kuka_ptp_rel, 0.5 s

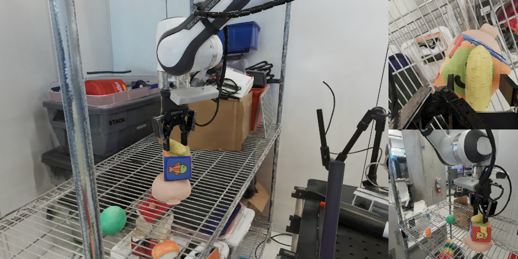R joints -2 44 -7 -87 6 130 13, 707 -88 152, 0 0 -100, 40 92 0, 60. Camera 305 617 469, 41 -85 -31, -90 -44 0

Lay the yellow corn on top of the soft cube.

PTP_REL {A1 0.58, A2 -8.05, A3 -0.66, A4 -3.34, A5 -1.13, A6 -4.56, A7 0.23}
GRIP(88.4)
